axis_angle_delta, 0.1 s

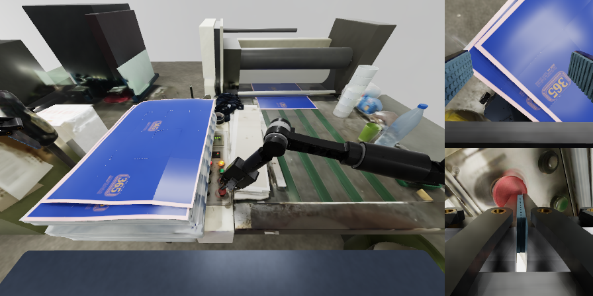R 463 -1 60, 21 38 -90, 42 80 43, 0. L 353 498 377, 29 1 -96, 65 -74 19, 84. Base. Camera 110 1 647, 71 0 -70, 0 -100 -1

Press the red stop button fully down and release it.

right position: 0.0 0.0 -0.2
left position: 0.0 0.0 0.0
base: 0.0 0.0 0.0
